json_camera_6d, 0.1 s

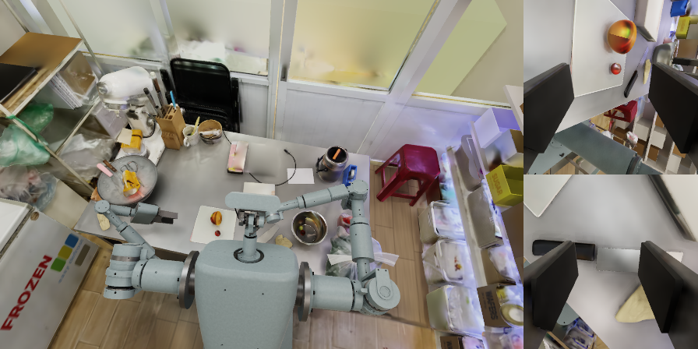R -21 246 1289, -15 48 87, 75 -52 42, 48. L -432 213 1309, 83 23 51, 55 -48 -68, 60. Camera 1371, 2 -52 -86
{"right": {"position": [-0.021, 0.246, 1.289], "rotation": [-0.646, -0.711, 0.277, 0.748, -0.517, 0.417], "gripper": 0.048}, "left": {"position": [-0.432, 0.213, 1.309], "rotation": [-0.086, -0.850, 0.520, 0.554, -0.475, -0.683], "gripper": 0.060}}

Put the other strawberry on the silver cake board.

{"right": {"position": [0.044, 0.240, 1.284], "rotation": [-0.628, -0.713, 0.311, 0.768, -0.505, 0.394], "gripper": 0.048}, "left": {"position": [-0.432, 0.213, 1.309], "rotation": [-0.086, -0.849, 0.521, 0.554, -0.475, -0.684], "gripper": 0.060}}
